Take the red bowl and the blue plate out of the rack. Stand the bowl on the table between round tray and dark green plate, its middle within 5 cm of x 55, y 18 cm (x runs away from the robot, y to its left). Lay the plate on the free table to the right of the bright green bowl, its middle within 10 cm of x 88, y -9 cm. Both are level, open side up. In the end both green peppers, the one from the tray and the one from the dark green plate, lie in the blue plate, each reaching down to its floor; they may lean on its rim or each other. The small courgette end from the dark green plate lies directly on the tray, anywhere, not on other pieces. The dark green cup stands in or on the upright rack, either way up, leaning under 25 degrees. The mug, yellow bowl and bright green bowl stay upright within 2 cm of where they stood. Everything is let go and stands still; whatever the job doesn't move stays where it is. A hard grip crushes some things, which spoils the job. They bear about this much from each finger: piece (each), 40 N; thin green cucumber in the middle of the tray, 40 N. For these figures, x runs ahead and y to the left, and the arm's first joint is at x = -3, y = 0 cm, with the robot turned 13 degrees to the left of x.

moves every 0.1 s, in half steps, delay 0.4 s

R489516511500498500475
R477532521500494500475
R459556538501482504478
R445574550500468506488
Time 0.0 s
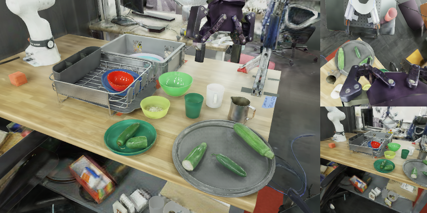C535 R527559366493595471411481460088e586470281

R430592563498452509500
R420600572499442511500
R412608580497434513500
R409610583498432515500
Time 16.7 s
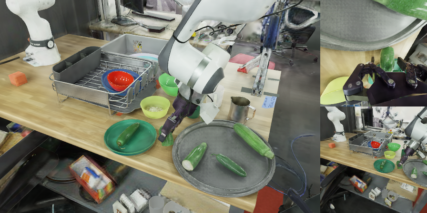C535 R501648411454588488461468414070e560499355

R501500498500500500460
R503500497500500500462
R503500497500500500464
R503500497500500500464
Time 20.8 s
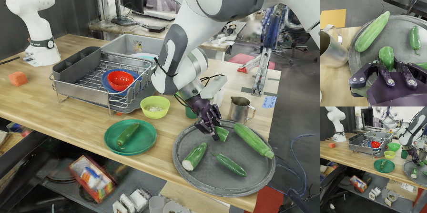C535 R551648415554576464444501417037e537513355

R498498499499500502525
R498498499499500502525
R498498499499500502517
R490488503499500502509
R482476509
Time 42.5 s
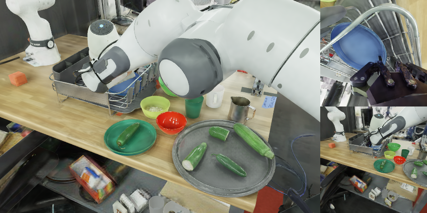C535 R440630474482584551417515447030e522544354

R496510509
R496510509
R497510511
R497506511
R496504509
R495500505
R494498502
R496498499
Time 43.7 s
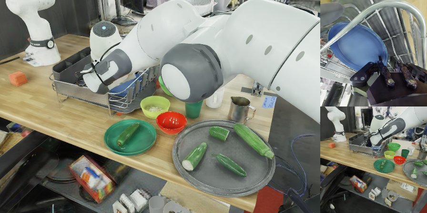C535 R439631476480584551416513447030e523547355

R502500499501500498470
R502500499501500498470
R502500499501500498474
R502500499501500498483
R501500498501500498492
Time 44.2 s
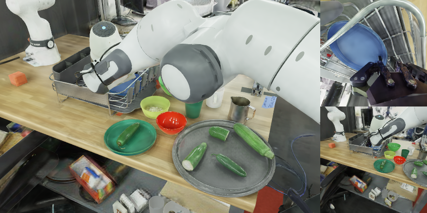C535 R439631476480584551417513446027e523548355

R501500498499502498493
R501500498499502498494
R501500498499502498494
R496494499503500503494
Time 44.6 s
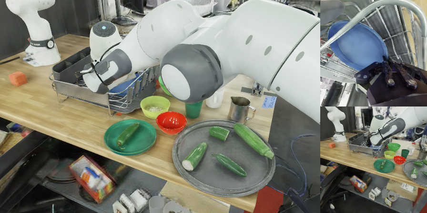C535 R439631476480584551417513446007e523548355

R492488500505498509494
R484478500508494514494
R480472501509490518494
R473466501509488518494
R471460500509484518494
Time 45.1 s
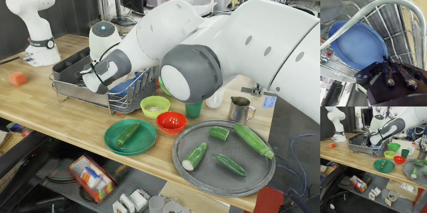C535 R438630476479583552417514446007e523548354

R473458501509484518494
R476458502509484516494
R481444505505488511494
R485430506502492508494
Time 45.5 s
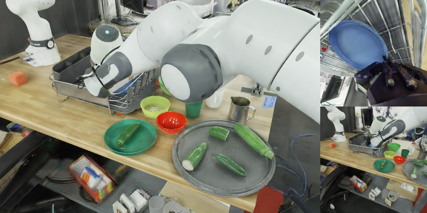C535 R434627477470577556419511442006e523548355

R491404505
R497384503
R506382498
R516392491495498497494
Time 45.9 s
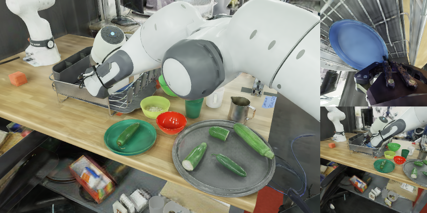C535 R430623477462572558422508438006e524546355

R521410486493498496494
R522424484493498496494
R520452482493498496494
R518474483493498496494
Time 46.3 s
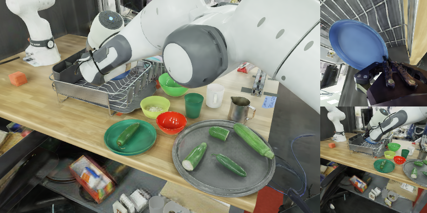C535 R428605480460569560422508438006e525539355

R516490483493498496494
R512496484493498498494
R511494487495498497494
R509490487495498497494
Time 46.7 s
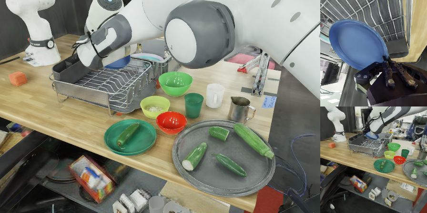C535 R429598479460570559422508438006e525532354

R508486492
R509488494
R508494498
R506500498
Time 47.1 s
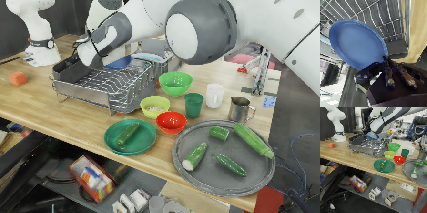C535 R429599478461571558422508438006e526530354

R502504501
R499506502
R497504503
R497500505
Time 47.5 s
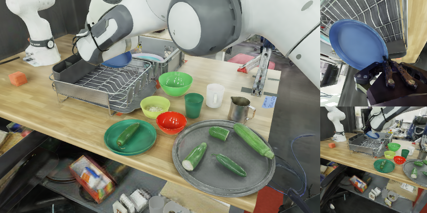C535 R430596477461572557422507437006e526527353

R497500505
R497500505
R497500505
R497500505
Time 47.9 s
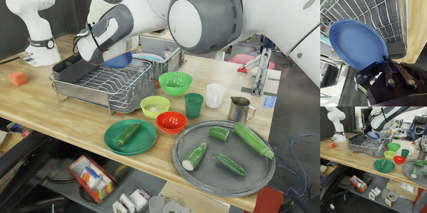C535 R431597477461573557422507437006e527527353

R497500505
R497500505
R497500505
R497500505
R497500505
R497500505
R497500503
R497500503
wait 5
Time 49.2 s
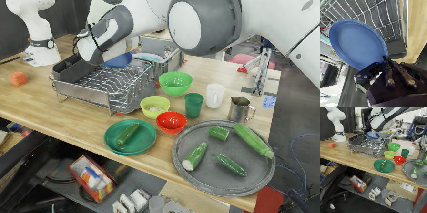C535 R430597477461572557422507437006e527528354

R519490503
R538482508
R575488517497502497494
R607496519495502495494
R642510517491504490494
R661522514488506487494
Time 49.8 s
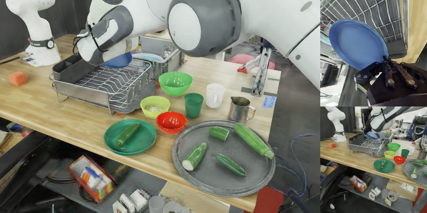C535 R431597479461572558422507438006e528527354

R674532509487506483494
R677536504485506483494
R678538499485508481494
R678540499483508482494
